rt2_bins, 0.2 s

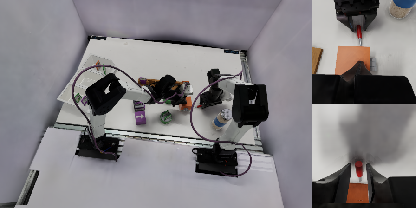R 291 -243 17, 2 -10 -100, -96 -29 1, 26. L 260 -127 89, 15 -89 -43, -99 -17 -1, 0. Camera -198 5 891, 47 3 -88, 11 -99 2

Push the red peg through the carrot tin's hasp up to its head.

0 128 128 128 128 128 128 176 128 128 128 128 128 128 255
